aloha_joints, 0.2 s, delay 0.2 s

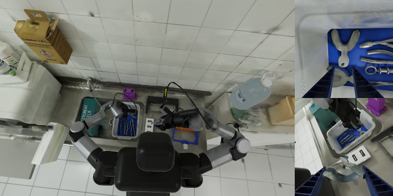R joints -56 -82 19 -135 -117 66 -72, 262 -63 373, 10 70 -71, 79 -49 -37, 74. L joints -55 63 -61 -102 71 61 130, 396 183 73, 15 -25 -96, -99 2 -16, 37. Camera 53 12 1326, 37 0 -93, 2 -100 1
[-0.966, 1.105, -1.067, -1.776, 1.243, 1.062, 2.263, 0.36, -0.981, -1.440, 0.327, -2.364, -2.043, 1.147, -1.257, 0.72]

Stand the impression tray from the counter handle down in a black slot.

[-0.964, 1.105, -1.067, -1.778, 1.241, 1.062, 2.260, 0.36, -0.996, -1.430, 0.341, -2.363, -2.035, 1.148, -1.224, 0.32]
